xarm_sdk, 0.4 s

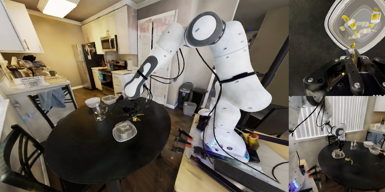R 564 153 118, -2 1 -100, 94 33 -1, 13. Camera 137 582 573, 51 -75 -41, -82 -57 1
arm.set_servo_cartesian([563.7, 153.4, 118.3, -179.3, -0.9, 109.2])
arm.set_gripper_position(122)

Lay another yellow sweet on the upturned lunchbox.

arm.set_servo_cartesian([557.3, 244.2, 102.2, -179.9, 0.0, 106.6])
arm.set_gripper_position(3)
